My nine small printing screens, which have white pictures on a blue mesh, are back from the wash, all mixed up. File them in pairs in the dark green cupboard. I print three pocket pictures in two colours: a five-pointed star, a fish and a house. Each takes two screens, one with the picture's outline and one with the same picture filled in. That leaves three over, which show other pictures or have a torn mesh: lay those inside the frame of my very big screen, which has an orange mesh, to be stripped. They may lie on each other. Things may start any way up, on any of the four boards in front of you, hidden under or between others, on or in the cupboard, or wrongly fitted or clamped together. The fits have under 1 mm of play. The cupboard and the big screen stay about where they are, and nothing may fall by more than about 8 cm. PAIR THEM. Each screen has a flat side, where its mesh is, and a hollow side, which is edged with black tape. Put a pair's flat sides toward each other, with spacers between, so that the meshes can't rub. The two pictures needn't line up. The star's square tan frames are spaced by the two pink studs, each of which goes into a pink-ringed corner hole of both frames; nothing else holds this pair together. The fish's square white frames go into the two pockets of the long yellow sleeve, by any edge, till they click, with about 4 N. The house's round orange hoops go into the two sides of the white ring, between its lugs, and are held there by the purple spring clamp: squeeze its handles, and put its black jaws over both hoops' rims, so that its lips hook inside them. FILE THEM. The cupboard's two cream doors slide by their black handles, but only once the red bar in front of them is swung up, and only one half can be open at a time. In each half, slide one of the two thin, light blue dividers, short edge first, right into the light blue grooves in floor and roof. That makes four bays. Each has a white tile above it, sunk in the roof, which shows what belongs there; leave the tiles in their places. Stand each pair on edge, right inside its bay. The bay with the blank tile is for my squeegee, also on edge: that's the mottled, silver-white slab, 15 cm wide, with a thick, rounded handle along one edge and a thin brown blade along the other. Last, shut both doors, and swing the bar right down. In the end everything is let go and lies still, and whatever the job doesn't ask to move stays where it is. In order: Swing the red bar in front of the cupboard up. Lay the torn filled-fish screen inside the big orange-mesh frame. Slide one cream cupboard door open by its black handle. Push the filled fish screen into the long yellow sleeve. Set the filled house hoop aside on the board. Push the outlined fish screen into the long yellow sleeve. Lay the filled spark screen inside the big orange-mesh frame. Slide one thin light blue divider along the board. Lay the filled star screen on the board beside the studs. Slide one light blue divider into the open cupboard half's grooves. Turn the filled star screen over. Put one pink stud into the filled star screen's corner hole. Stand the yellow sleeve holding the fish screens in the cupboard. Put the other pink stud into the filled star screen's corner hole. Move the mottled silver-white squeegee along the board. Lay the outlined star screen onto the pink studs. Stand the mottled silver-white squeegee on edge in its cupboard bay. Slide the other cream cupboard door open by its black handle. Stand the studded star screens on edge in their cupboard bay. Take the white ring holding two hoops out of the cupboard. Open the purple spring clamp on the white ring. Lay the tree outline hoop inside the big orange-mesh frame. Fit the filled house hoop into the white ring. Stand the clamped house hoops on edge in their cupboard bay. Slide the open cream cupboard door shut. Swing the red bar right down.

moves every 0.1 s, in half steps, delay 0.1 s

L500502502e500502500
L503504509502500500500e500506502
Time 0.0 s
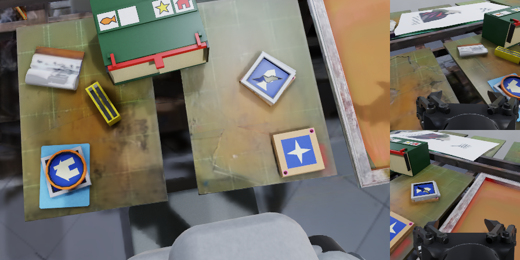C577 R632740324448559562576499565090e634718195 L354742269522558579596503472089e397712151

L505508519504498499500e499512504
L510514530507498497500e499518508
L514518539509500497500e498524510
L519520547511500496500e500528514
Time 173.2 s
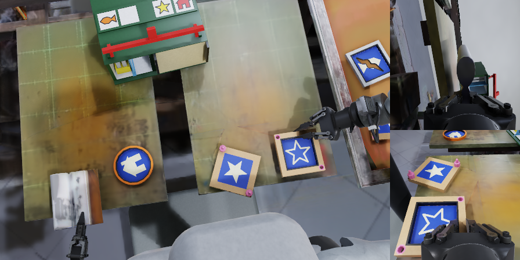C577 R569777314432572488486503599018e646699234 L428776265505504600515401504014e388701158

R436468442499534506490 L563444603507514517490e484520524
R424472429497540504490 L564448611507518521490e486530526
R428480432500534502490e475520377 L555450618508518528490
R439488448504530501490e474508397 L556456620507518531490
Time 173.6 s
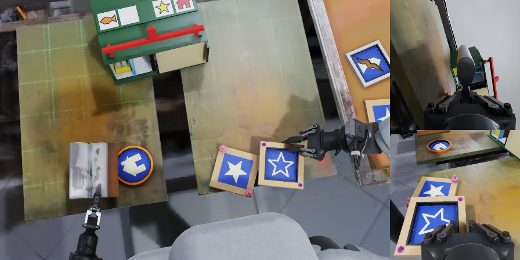C577 R556773303430571505512504599018e644705214 L440769287516505599532405499014e384706164

R461494464502522500490 L554466608507516535490e492556537
R474496474502514500490 L549472599508514538490e507566523
R489498492502506498490 L541478587508508540490
R493498493 L540480579508504542490
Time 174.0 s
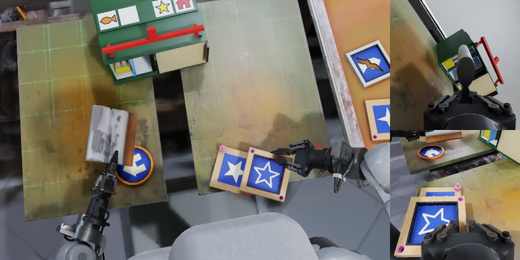C577 R550772298431571514523503597018e640707202 L450768304524508597554416494014e382716171

L540486567506500541490
L537486560505498543490
L536488552503494545490
L535490548503492547490
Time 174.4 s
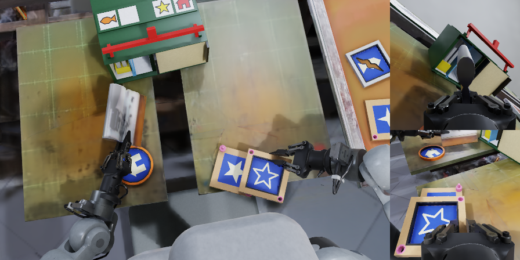C577 R550772298431571514523503597018e640706202 L457769317519515597580440493014e386731178

Re504486501 L538490540503490547490
Re504484501 L535492536503486549490
L534494526499486544490
L529496521500484540490
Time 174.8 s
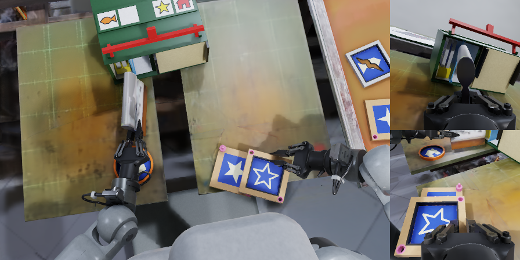C577 R550772297432571514523503597018e640705202 L464771326501521598598479503014e398750186

L524494516501488533490
L521500511498490526490e536540540
L509498509499492518490e522524530
L511496508502498510490
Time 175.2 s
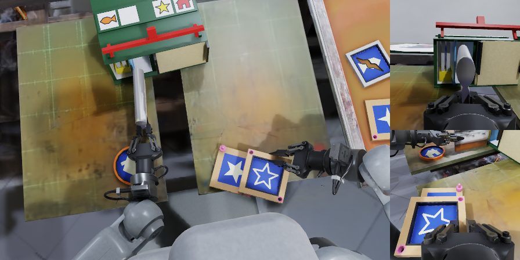C577 R550772297431571514523503597018e641705202 L467772328490521597599498511014e406760192

L501496504
L500496502
L498494502
L498494502
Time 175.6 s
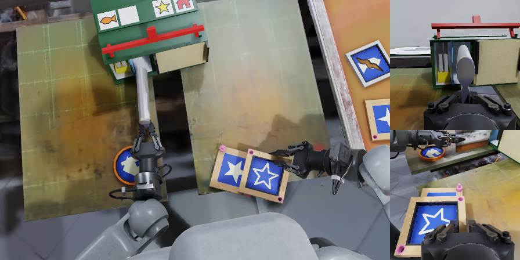C577 R550772297431571514523503597018e641705202 L468772328489520597599502511014e407761194

L498494502
L498494502
L498496502
L498496500
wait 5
R477502507
R453504513
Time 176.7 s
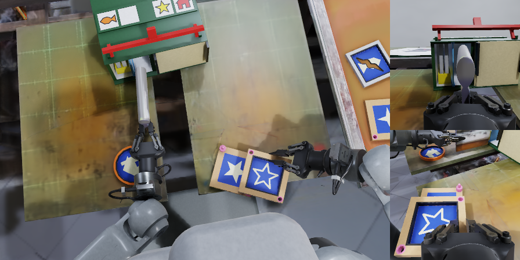C577 R549772298432571515524503597018e641705203 L468771328489520597599502511014e407761194

R442504509
R448502506
R461502504
R469502503
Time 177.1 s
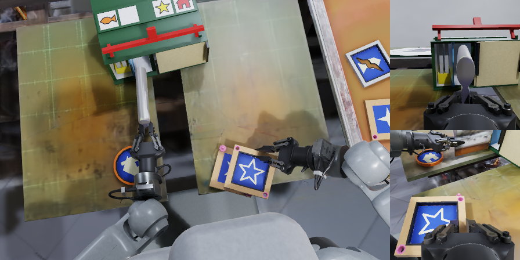C577 R539773301431571515524503597018e644704213 L468771328489520597599502511014e407761194

R473502504e510480538
R475502502e511476536
R482506499
R486504500
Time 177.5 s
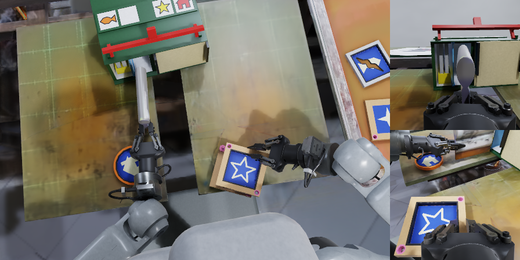C577 R535773302431571515524502597018e645702219 L468771328489520597599502511014e407761194

R488502500
R492502501
R494504499
R494508501
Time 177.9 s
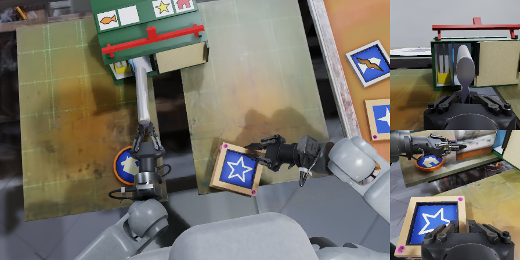C577 R533773302431571515523503597018e646700223 L468771328489520597599502511014e407761194

R492510501e503482519
R496506501e504480515
R502506498
R504504501
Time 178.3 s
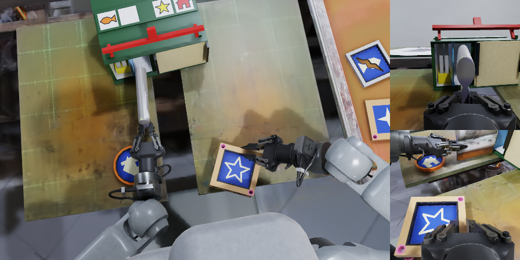C577 R531774302431571514523503597018e646698225 L468771328489520597599502511014e407761194

R502502502
R502502502
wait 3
R502502500
R502504500
R500506500
R500506500
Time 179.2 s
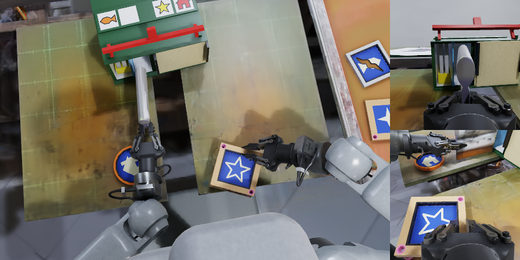C577 R531775302431571514523503597018e646698226 L468771328489520597599502511014e407761194

R500506498
R500506498
R500506500
R500506500
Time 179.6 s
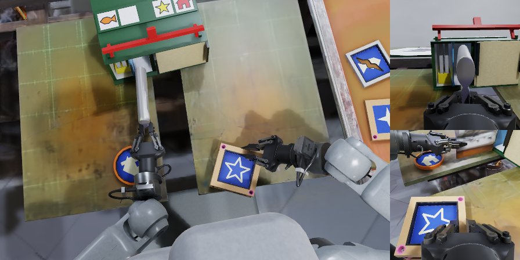C577 R531776302431571514523503597018e647698226 L468771328489520597599502511014e407761194

R500508500
R500512498e502486510
R500508498e502484510
R501510496
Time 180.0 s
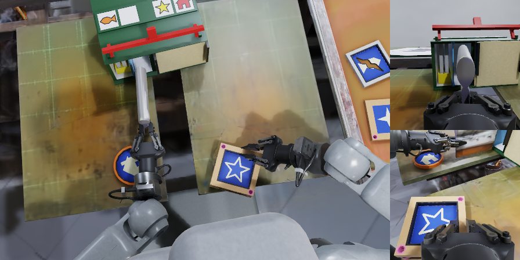C577 R531777302431571515523502597018e647697227 L468771328489520597599502511014e407761194

R498510500
R500508500
R500504498
hold
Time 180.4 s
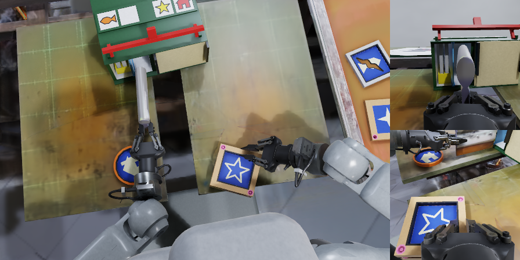C577 R531779302431571514523503597018e647696228 L468771328489520597599502511014e407761194

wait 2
R500502498500502500514
R500502500500502500513
R500500498500500500510
hold
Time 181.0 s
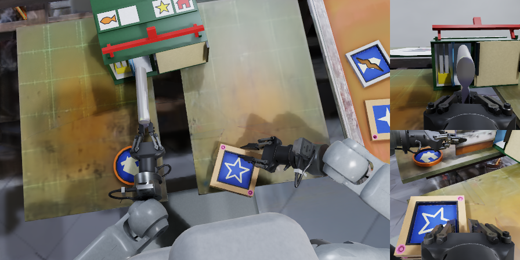C577 R531779302431571515524503597028e647695228 L468771328489520597599502511014e407761194

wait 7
L499500506
L498500510
L500500514498498500490
L500502510
